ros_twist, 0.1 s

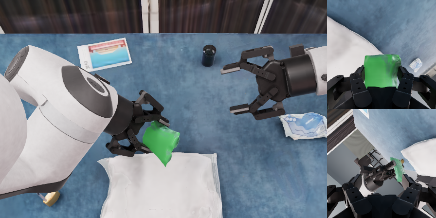R 451 -155 213, -1 95 -33, -69 -24 -69, 74. L 396 0 131, -1 -61 -79, 70 -57 43, 56. Camera 81 -6 817, 48 -2 -88, -4 -100 0

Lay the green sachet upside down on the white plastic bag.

right_twist: {linear: {x: 0.000, y: 0.000, z: 0.000}, angular: {x: 0.00, y: 0.00, z: 0.00}}
right_gripper: {position: 0.074}
left_twist: {linear: {x: -0.068, y: 0.012, z: -0.024}, angular: {x: 0.70, y: -0.02, z: 0.00}}
left_gripper: {position: 0.056}
